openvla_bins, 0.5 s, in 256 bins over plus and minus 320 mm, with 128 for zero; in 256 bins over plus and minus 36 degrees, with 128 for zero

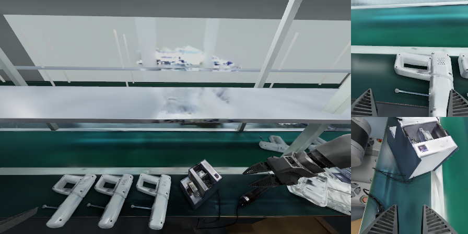R 358 300 478, -49 64 59, -7 -71 70, 39. L -600 355 360, -17 25 95, 99 3 16, 118. Base. Camera 665, 1 -86 -51

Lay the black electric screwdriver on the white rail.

173 141 128 135 111 73 86 128 128 128 128 128 128 255 128 128 128
